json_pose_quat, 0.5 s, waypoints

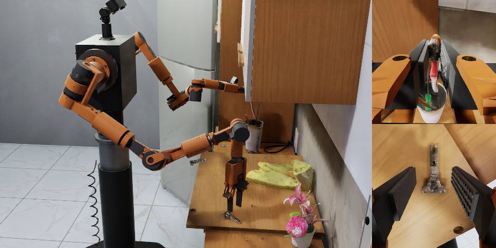R 559 -334 80, 0 0 -100, -63 -78 0, 42. L 615 321 354, 75 60 -27, 63 -78 0, 12. Camera 536 -1772 932, -11 93 -34, 99 11 0
{"right": {"position": [0.559, -0.334, 0.080], "rotation": [0.001, -0.943, 0.333, -0.002], "gripper": 0.042}, "left": {"position": [0.615, 0.321, 0.354], "rotation": [0.200, -0.750, -0.265, -0.572], "gripper": 0.012}}

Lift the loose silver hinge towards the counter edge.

{"right": {"position": [0.559, -0.333, 0.049], "rotation": [0.003, -0.943, 0.333, -0.005], "gripper": 0.030}, "left": {"position": [0.627, 0.325, 0.312], "rotation": [0.194, -0.774, -0.264, -0.541], "gripper": 0.000}}
